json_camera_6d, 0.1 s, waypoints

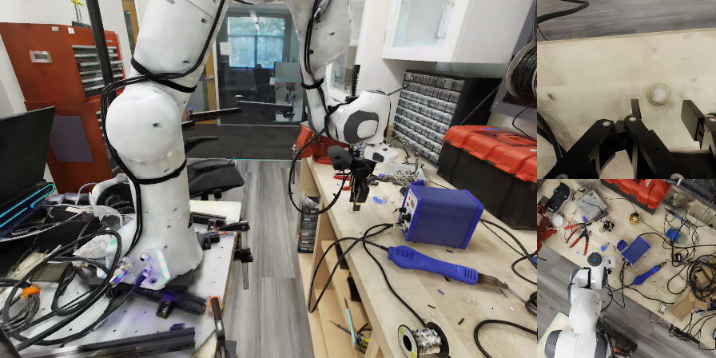R 279 79 841, -2 90 44, 8 -44 89, 46. Camera 465, 3 -90 -44
{"arm": {"position": [0.279, 0.079, 0.841], "rotation": [-0.997, -0.053, 0.062, 0.079, -0.439, 0.895], "gripper": 0.046}}

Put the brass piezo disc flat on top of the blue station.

{"arm": {"position": [0.279, 0.091, 0.850], "rotation": [-0.997, -0.052, 0.062, 0.078, -0.439, 0.895], "gripper": 0.046}}
